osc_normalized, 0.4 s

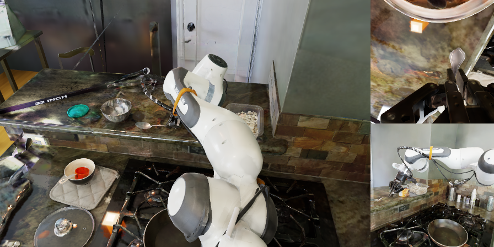R 789 213 209, 11 49 -86, -97 -13 -20, 10. Camera -46 -3 882, 78 14 -61, 18 -98 0

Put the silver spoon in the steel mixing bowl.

[0.066, 0.319, 0.410, -0.236, -0.348, -0.001, 1.00]
